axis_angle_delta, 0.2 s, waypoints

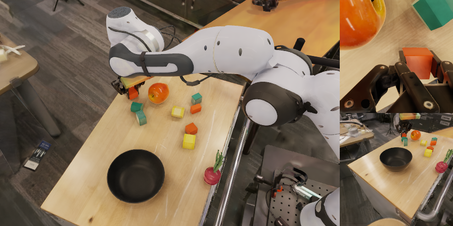R 752 -188 24, -2 2 -100, 57 82 0, 37. Camera 371 396 817, 22 -56 -80, -93 -36 0

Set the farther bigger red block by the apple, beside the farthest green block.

position: 0.5 -1.1 -0.5; rotation: -0.73 -0.68 -0.11 1.7; gripper: 5.0
